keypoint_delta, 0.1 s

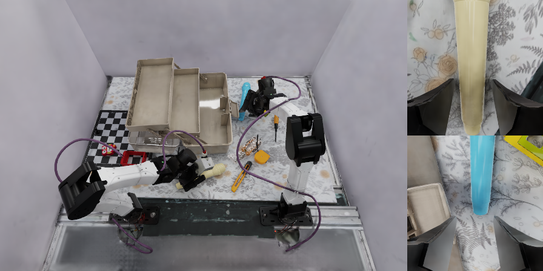R 183 878 659, -28 79 55, 88 44 -17, 51. L -68 923 335, 50 84 22, 39 0 -92, 53. Camera 947, -2 86 52, 100 2 0

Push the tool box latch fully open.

R513488512506499509514500503 L500500500502500496498500504
